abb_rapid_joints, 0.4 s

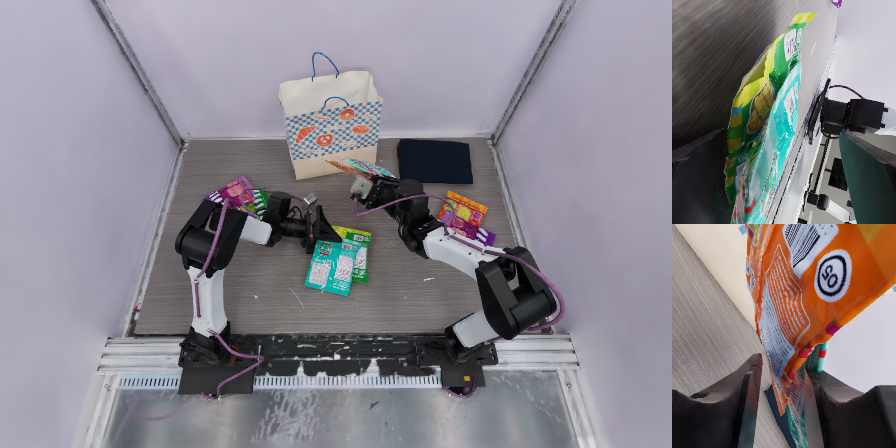R joints 27 86 44 30 -6 -52, 414 -105 205, 82 54 -19, 47 -44 76, 29. L joints -22 119 52 25 58 -48, 300 12 48, 4 -94 -35, -6 -35 93, 85. Camera -165 -12 972, 50 1 -87, 0 -100 -2
T_ROB_R: MoveAbsJ [26.7,85.6,44.0,30.4,-6.1,-52.3], vmax, fine, tool0;
T_ROB_R: g_MoveTo 28.7;
T_ROB_L: MoveAbsJ [-22.4,119.1,52.0,25.3,57.8,-48.5], vmax, fine, tool0;
T_ROB_L: g_MoveTo 84.8;

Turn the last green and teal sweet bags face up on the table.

T_ROB_R: g_MoveTo 0.0;
T_ROB_L: MoveAbsJ [-23.8,119.8,52.5,26.9,56.9,-50.9], vmax, fine, tool0;
T_ROB_L: g_MoveTo 84.6;
